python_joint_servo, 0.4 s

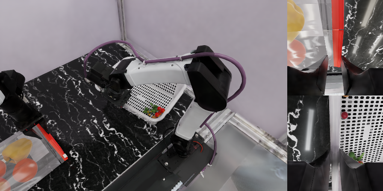R joints 25 82 57 -43 19 4, 282 -231 97, 46 -14 -87, 23 -93 27, 14. L joints -30 134 128 -82 3 -34, 362 69 97, 0 -7 -100, 8 -99 7, 25. Camera -126 2 698, 48 -42 -77, -66 -75 0
right.servo_j([0.432, 1.425, 0.986, -0.746, 0.325, 0.073])
right.gripper.move(0.014)
left.servo_j([-0.519, 2.338, 2.230, -1.435, 0.059, -0.593])
left.gripper.move(0.025)

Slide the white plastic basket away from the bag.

right.servo_j([0.422, 1.448, 1.020, -0.716, 0.297, 0.125])
right.gripper.move(0.049)
left.gripper.move(0.000)
